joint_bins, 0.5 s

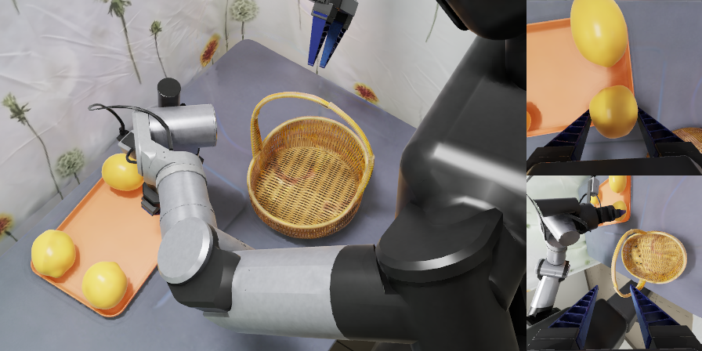R joints -42 -65 14 -107 -114 88 -49, 316 -133 319, -6 70 -72, 0 -72 -70, 60. L joints -61 26 -51 -63 48 73 48, 485 94 44, 25 -5 -97, -7 -100 3, 75. Camera 42 450 968, 29 -45 -84, -84 -55 0

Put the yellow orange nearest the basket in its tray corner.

130 138 139 120 142 116 133 147 128 128 128 127 128 128 128 237
